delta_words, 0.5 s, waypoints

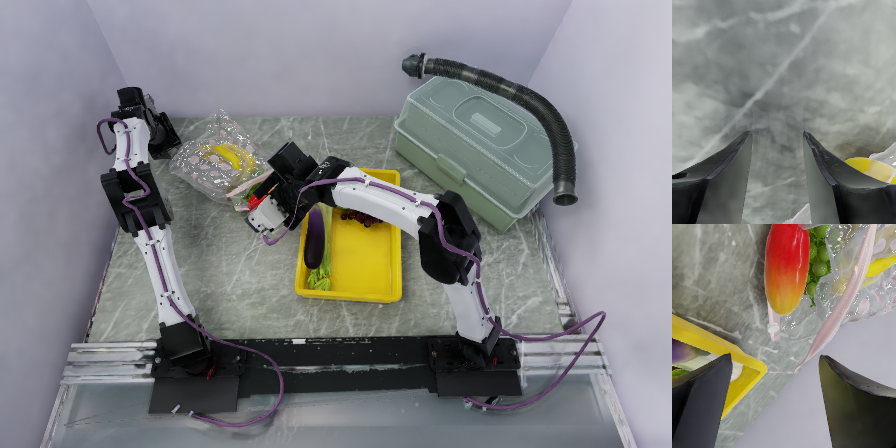R -109 793 557, -50 80 32, -66 -60 45, 66. L -453 907 779, -2 84 55, 87 -25 42, 40. Camera 942, 1 86 51, 100 -1 0

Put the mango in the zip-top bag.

R left 12 up 1 away 11 tipaway 3 tipleft 3 open 1 L open 1
